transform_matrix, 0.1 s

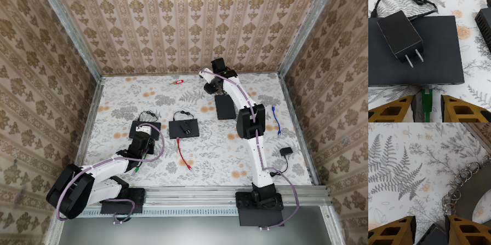R 580 -97 98, 48 25 -84, 72 -66 21, 29. L 265 216 49, 72 -6 -69, -7 -100 1, 24. Camera -161 -9 975, 50 5 -86, 4 -100 -3
right matrix: 0.505 0.720 0.477 0.580 0.707 -0.661 0.250 -0.097 0.495 0.211 -0.843 0.098; gripper: 0.029
left matrix: 0.692 -0.073 0.718 0.265 -0.040 -0.997 -0.062 0.216 0.720 0.014 -0.693 0.049; gripper: 0.024

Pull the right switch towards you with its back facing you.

right matrix: 0.507 0.721 0.473 0.588 0.737 -0.647 0.196 -0.111 0.448 0.249 -0.859 0.069; gripper: 0.030
left matrix: 0.703 -0.055 0.709 0.259 -0.033 -0.998 -0.044 0.219 0.711 0.007 -0.704 0.047; gripper: 0.025
